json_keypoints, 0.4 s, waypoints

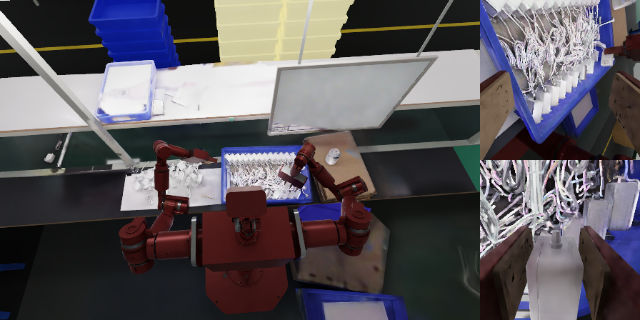R 346 -262 118, 2 5 -100, -58 -81 -5, 25. L 451 144 250, 1 -77 -64, -30 -61 73, 58. Camera -169 23 1401, 47 -2 -88, -7 -100 -1
{"right": {"points": [343.7, -267.3, 237.8, 358.9, -243.4, 119.0, 332.5, -280.1, 116.8]}, "left": {"points": [450.8, 236.9, 326.9, 439.7, 120.7, 279.0, 463.2, 168.1, 221.9]}}

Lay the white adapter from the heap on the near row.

{"right": {"points": [336.8, -279.8, 236.0, 343.4, -269.3, 116.2, 331.8, -285.5, 115.8]}, "left": {"points": [450.8, 236.9, 326.9, 439.7, 120.7, 279.0, 463.3, 168.1, 221.8]}}
